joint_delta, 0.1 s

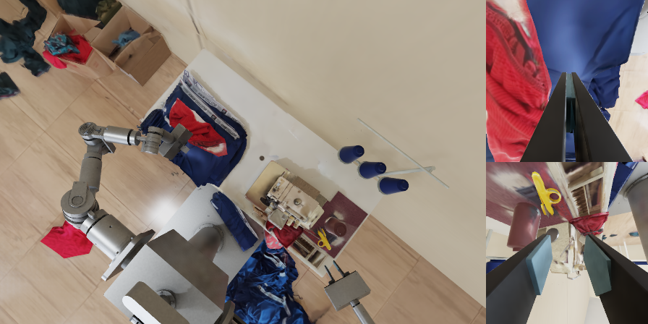R joints 113 -42 82 85 93 -80 -63, 357 -476 149, 31 70 -65, -92 40 -1, 34. L joints 32 46 -17 -108 -69 81 30, 354 368 83, 6 -17 -98, -100 0 -6, 0. Camera 369 26 1308, 9 7 -99, 63 -78 0

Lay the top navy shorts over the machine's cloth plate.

R500500500500500500500499 L480517497492483525483541
